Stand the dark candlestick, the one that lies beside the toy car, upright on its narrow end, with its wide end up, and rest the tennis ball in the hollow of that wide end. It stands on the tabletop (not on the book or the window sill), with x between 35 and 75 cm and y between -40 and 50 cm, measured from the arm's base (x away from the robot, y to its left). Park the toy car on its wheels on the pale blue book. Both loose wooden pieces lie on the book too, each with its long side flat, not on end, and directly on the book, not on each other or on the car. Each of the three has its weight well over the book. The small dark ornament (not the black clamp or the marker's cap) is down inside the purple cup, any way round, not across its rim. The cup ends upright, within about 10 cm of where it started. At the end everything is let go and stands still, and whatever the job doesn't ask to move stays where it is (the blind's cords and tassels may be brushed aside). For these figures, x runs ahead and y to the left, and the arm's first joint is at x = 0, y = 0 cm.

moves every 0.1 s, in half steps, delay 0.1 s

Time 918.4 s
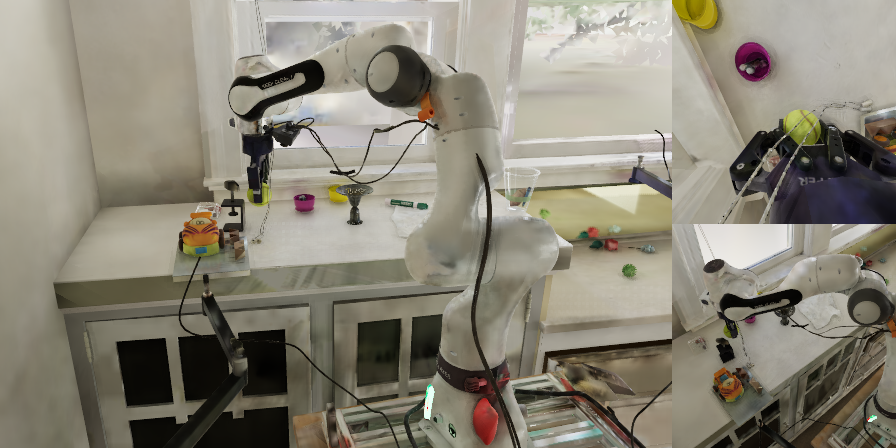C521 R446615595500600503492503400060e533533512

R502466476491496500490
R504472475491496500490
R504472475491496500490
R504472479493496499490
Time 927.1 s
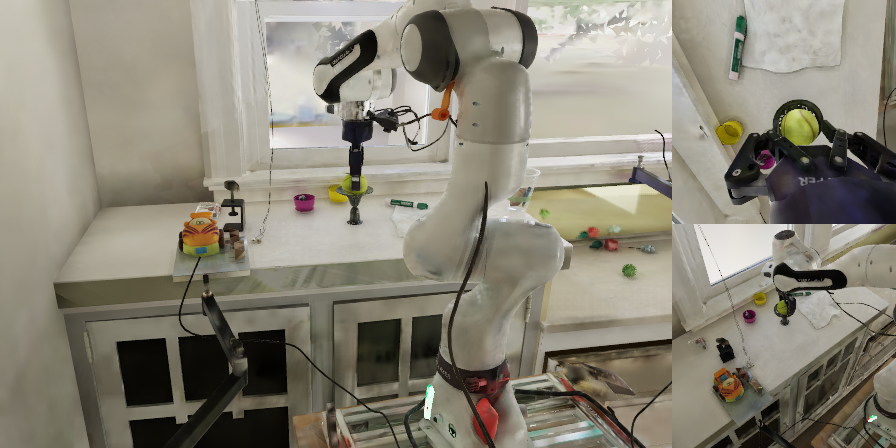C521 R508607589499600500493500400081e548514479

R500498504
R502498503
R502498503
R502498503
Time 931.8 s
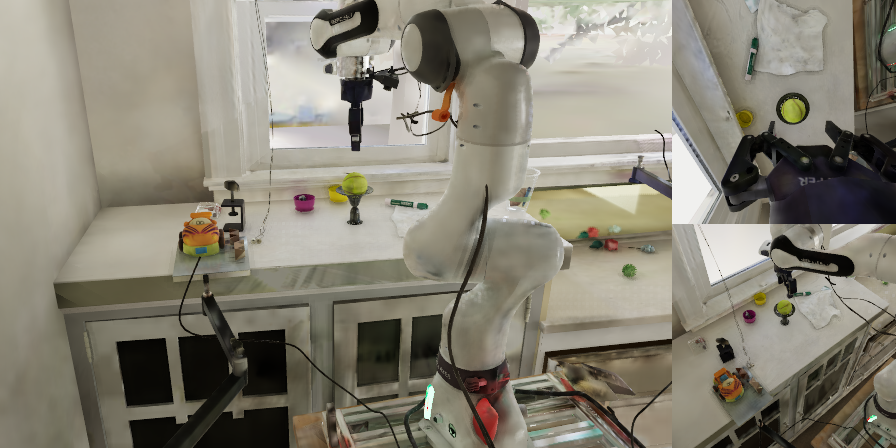C521 R507583590500600500493500400088e547514477

done
